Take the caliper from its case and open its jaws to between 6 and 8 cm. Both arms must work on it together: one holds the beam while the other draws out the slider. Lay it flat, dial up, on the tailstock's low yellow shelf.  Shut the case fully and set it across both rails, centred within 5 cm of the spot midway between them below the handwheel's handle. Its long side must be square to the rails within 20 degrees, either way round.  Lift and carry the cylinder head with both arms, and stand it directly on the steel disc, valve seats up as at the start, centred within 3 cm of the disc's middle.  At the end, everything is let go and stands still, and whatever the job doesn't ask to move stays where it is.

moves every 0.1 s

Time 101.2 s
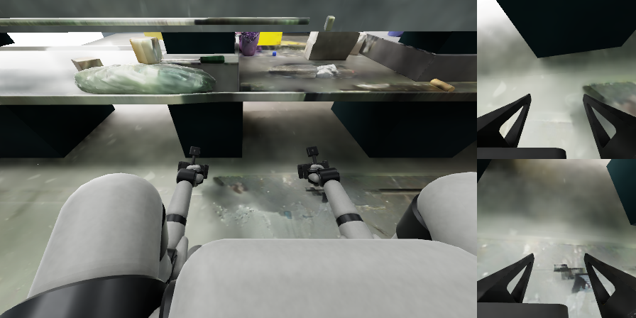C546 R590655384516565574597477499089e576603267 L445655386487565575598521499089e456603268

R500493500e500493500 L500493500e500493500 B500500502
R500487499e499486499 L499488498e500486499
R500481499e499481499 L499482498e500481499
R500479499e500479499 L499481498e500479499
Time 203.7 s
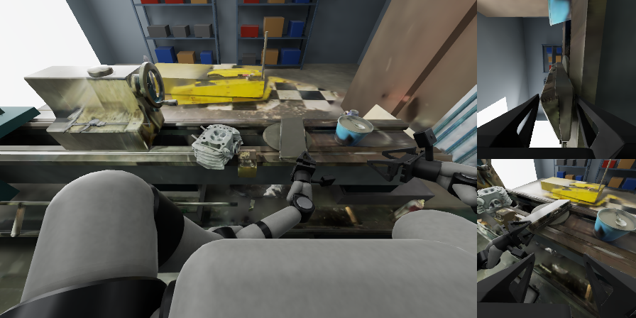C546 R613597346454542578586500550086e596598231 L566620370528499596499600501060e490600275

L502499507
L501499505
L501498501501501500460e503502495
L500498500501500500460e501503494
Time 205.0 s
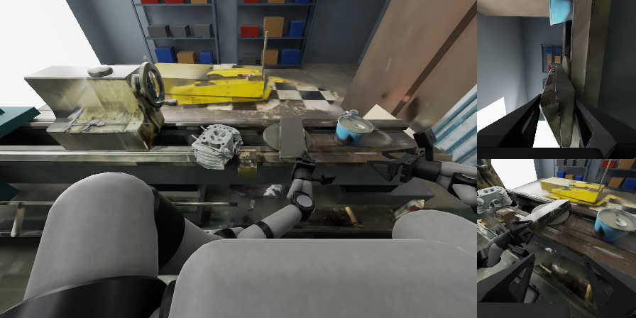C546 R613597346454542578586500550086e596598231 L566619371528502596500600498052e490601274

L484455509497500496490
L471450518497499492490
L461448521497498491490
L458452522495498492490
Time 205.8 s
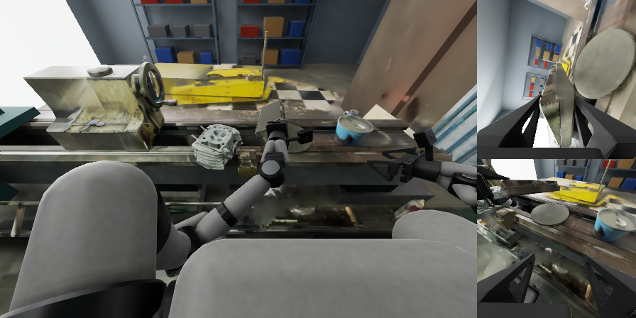C546 R613597346454542578586500550086e596598231 L537589383529516594523594477052e467600276

L461462512498502495490
L466469508499502496490
L471474506498503497490
L480479504
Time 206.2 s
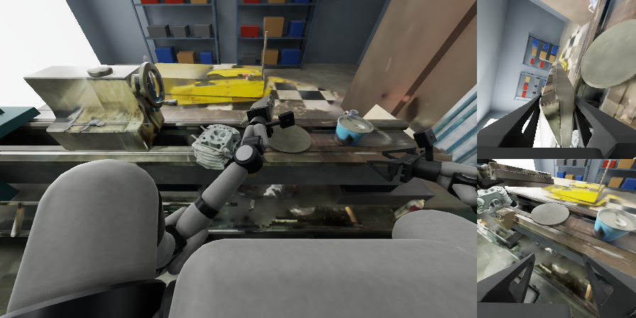C546 R613597346454542578586500550086e596598231 L522580386531520593528591471052e458599275

L478480504501502499490
L473479504500503497490
L463477506500502497490
L476484503
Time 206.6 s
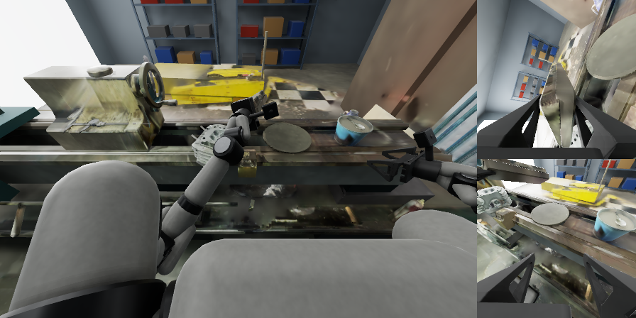C546 R613597346454542578586500550086e596598231 L510576388534521592531590468052e452598274

L479487500500502499490
L474485500499502498490
L463481502500501499490e479493496
L476484501e483493498
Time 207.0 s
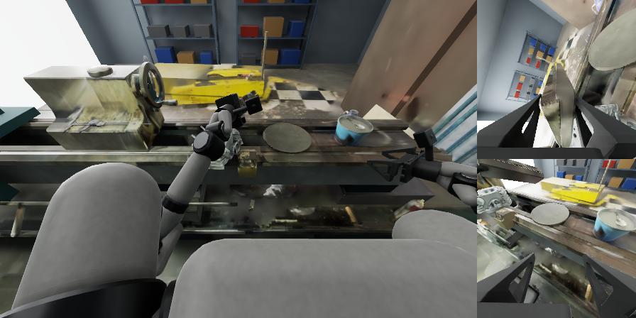C546 R613597346454542578586500550086e596598231 L499573389536523590533587464052e446598271

L479487498501502500490
L473486498501502499490
L463485499501500499490
L476489498
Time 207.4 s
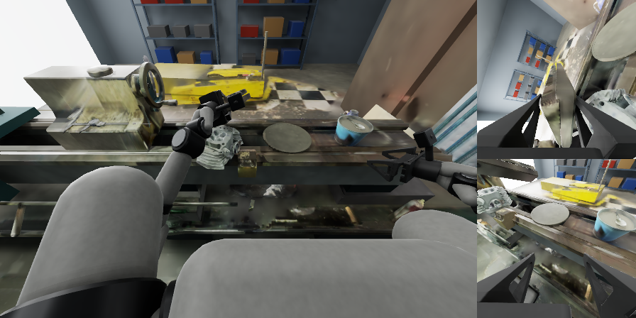C546 R613597346454542578586500550086e596598231 L486571389537524590535586463052e441597268

L480491495500502500490
L475490494501503500490
L463489496502501501490
L477492496
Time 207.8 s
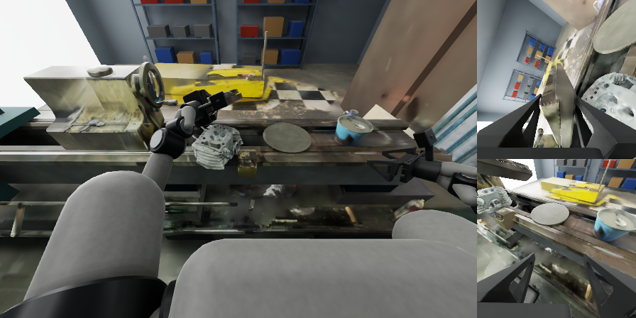C546 R613597346454542578586500550086e596598231 L475570387539524589535586462052e438597263

L479496495500502500490
L473497493
L462497494e488496488
L476499496e490495492
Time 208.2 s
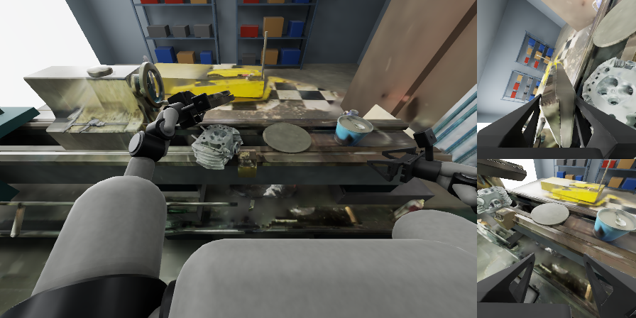C546 R613597346454542578586500550086e596598231 L464571384540525588535585460052e435597259

L478501495500502501490
L473499492
L464500492
L476503494499500501490
